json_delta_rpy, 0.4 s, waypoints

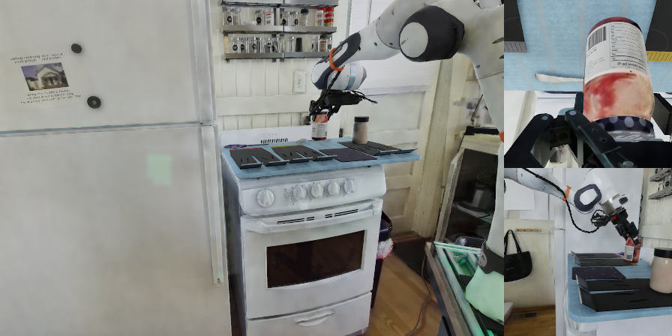R 593 503 178, 47 33 -82, -58 82 0, 66. Camera -641 331 311, 88 37 -28, 38 -92 -4

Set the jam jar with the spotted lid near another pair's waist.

{"arm": {"position": {"x": -2.6, "y": -0.9, "z": -2.0}, "rotation": {"roll": 0.1, "pitch": 0.2, "yaw": 0.1}, "grip": 0.29}}
